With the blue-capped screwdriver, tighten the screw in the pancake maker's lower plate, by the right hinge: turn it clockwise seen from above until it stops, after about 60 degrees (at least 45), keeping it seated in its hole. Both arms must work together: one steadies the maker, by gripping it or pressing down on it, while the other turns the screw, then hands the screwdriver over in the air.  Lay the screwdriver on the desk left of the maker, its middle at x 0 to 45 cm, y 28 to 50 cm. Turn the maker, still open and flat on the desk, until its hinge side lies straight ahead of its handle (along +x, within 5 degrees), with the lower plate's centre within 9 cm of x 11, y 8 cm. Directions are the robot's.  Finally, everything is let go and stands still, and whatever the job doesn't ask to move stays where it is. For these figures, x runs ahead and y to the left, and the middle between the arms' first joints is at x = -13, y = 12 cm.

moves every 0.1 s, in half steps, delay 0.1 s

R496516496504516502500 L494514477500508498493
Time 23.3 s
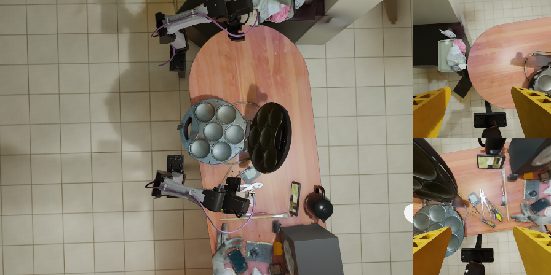C588 R547925196545589500497502400093 L552923373548588497496498400093

R489534493509530505500 L489528453498518496492
R485548491511544507494 L483534431497524494488
R481542488510550503494 L482522423497528486492
R481534488508554499494 L486514423494528482489
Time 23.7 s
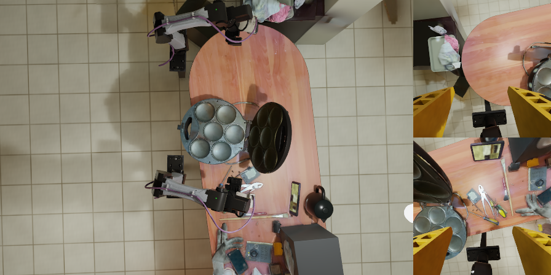C588 R545934195539592499480507402088 L549931365545589491485498401078

R483532488508554497500 L488518423494526482492
R485534487508556499495 L492520420492526485489
R485536487508556501500 L492522420490526485493
R485538487506556501495 L492520422490524485489
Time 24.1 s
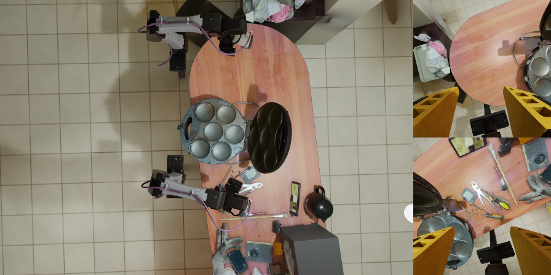C588 R542942193534594494455511411082 L546938353545588483469498405064

R483538488506556501500 L492520422488524483492
R481538486506556501500 L492518420488524483488
R481538486506556499500 L492518420488524483492
R481538486506556501494 L492516420488524485489
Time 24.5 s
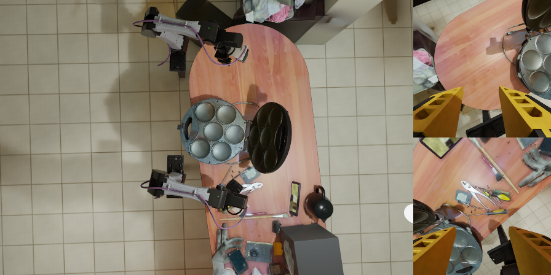C588 R540950192528596491433512426079 L543945341545586474455497411049

R480538484506558501494 L492518420488522485492
R480538484506558501494 L494518422488522485489
R478542482506558503500 L494518422488522483492
R478544482506558503495 L495516424488522483489
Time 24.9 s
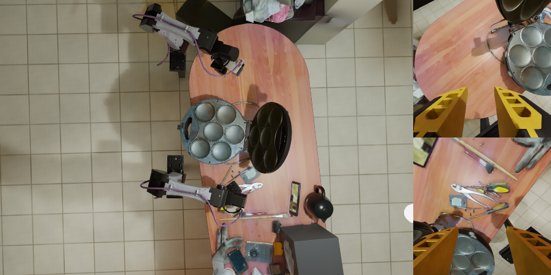C588 R538958192522597490417514446070 L539952329541584465441495419035

R478544480507558505500 L495514424486522483492
R478546480507558505500 L497514424486522483489
R476548480507558507500 L496514422486522483492
R476554480509558509494 L496518418488522485489
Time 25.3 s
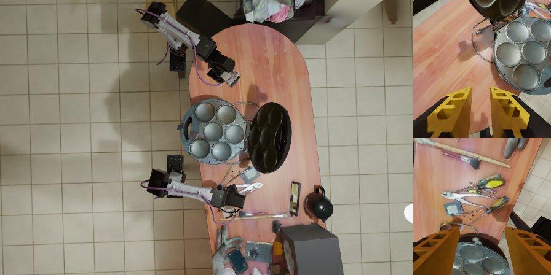C588 R535965190518598489405514471067 L536958318539581456430495429020

R476556482509558511494 L498522416489522487492
R476556484509558511494 L500526418489522489491
R477554486511558511500 L500528418489522487495
R475554486511558511500 L504528417487524487500
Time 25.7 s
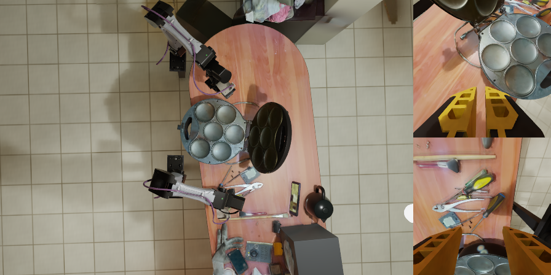C588 R532973188511599490401511498059 L534964306534579450421496439006

R475556488513556511500 L506530415487526487500
R475552494513552511494 L516528422487524487494
R478546498513548511494 L515522428487526487494
R480538502513540509500 L514514436487526487500
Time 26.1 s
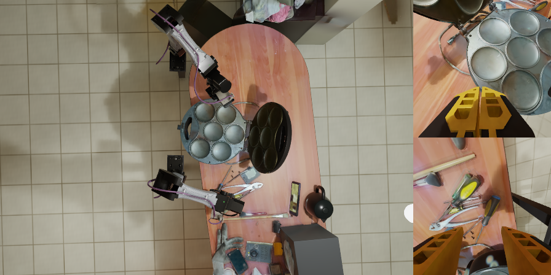C588 R530981185505600493404507526053 L536973296532578446415497447000

R482528504511528507500 L505502449487522489500
R482524506509524507500 L501500454489520491500
R480522506509522507500 L498502458489520493500
R478524506511520509500 L498508460491520495500
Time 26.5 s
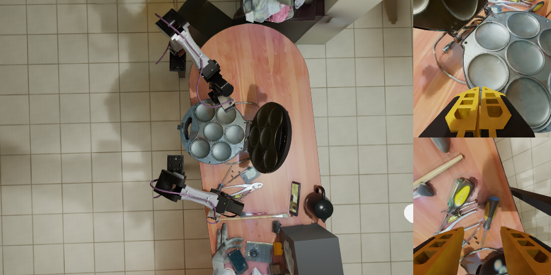C588 R530984185505600494407507536053 L538975292532576443413499451000

R477522506511518509500 L498508464492518497500
R479520508509516509500 L497504466492518497500
R479520508509514509500 L497502468492518497500
R479520508509514509500 L497502468492516497500
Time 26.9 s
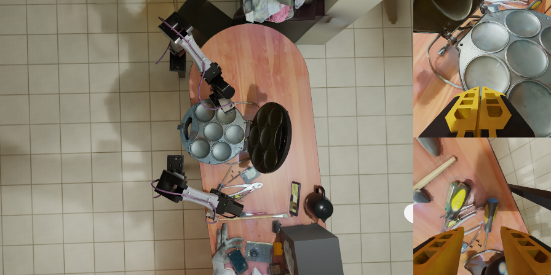C588 R530986184504600495410506542053 L539977290529575441411499455000

R479520508509514509500 L499502468492516497500
R479514510509512509500 L497498472492514497500
R479512510509508509500 L496492476492512497500
R479510510507506509500 L494488478492510497500
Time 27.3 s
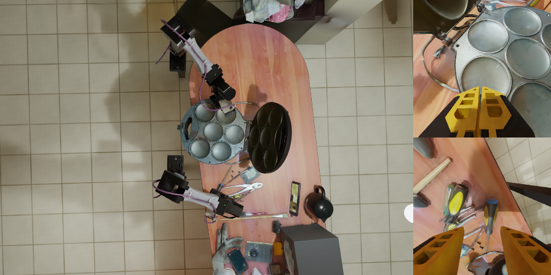C588 R530987184504600496412505547053 L539979288528575440410499457000

R479510510507504509500 L494488480494510499500
R479508512507504509500 L494490482494510499500
R479508512507504509500 L492490483494510499500
R479508510507502509500 L494490482494508499500
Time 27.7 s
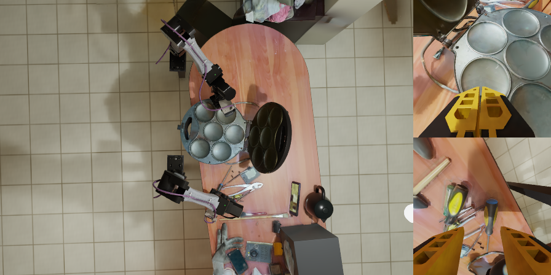C588 R529987184503600497412505548053 L539979288528574439409499458000

R481506508505502510500 L497492486496506498500
R483502508505500508500 L499494490
R487500507505500506500 L501496494
R490500505 L502494496
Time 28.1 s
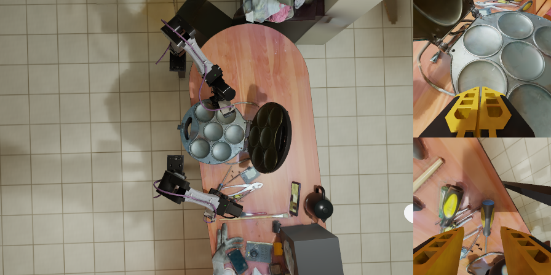C588 R528988184501600499412501548053 L538978286526573437408499461000

R494500503 L504494498
L504494498
L504494498
L504496498
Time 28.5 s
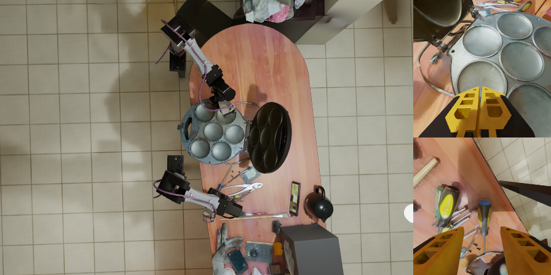C588 R527988185500600500413500549053 L538978286526573437408499461000

L502498500
hold
hold
R501518506498500500490 L504516498500502500500
R499534510498500500490 L505528493
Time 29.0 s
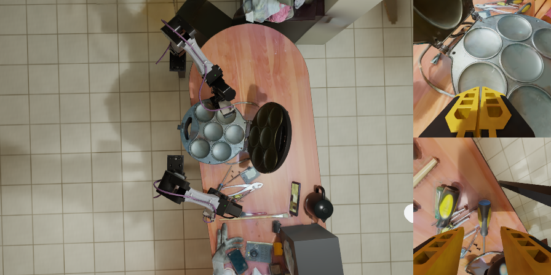C588 R526989185499600500413499549048 L538978286526572436408499461000

R503540512498500498495 L505534491
R517536504497500492500 L502530498
R528528497495500488500 L498524504
R530522495495500488500 L495524509
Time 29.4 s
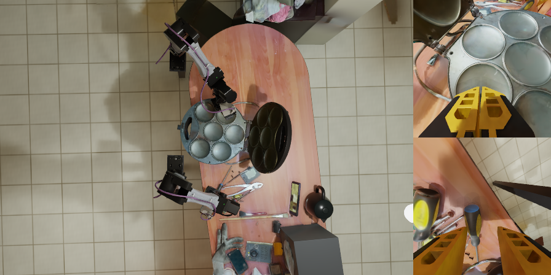C588 R523995187495600502413495549043 L540980284527572436408500462000

R528522495495500490500 L489532515
R524522498495500492500 L486538519504502504500
R522518498495498492500 L486538521505502506500
R524510498495498490500 L488536521504502504500
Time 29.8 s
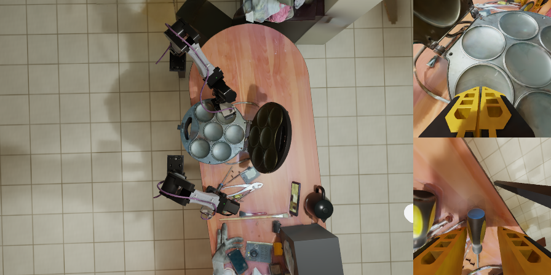C588 R524998187496600502413495550043 L540982284526571435407500462000

R524504496495498490500 L488536523
R522502496495498492500 L488536521
R522502498495498492460 L490530519505500506500
R520500498495498492460 L492526517
